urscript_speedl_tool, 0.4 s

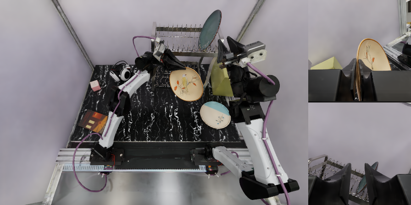R 241 281 410, -30 -54 78, 93 -34 12, 25. L 133 449 463, 86 -23 -46, -38 32 -87, 5. Camera 853, -1 86 51, 100 1 0

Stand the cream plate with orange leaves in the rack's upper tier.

speedl(in_tool([0.039, -0.051, -0.096, 0.24, 0.11, 0.16]), a=5) # right
rq_move(179) # right
speedl(in_tool([-0.002, 0.001, 0.000, -0.01, 0.00, 0.01]), a=5) # left
rq_move(255) # left
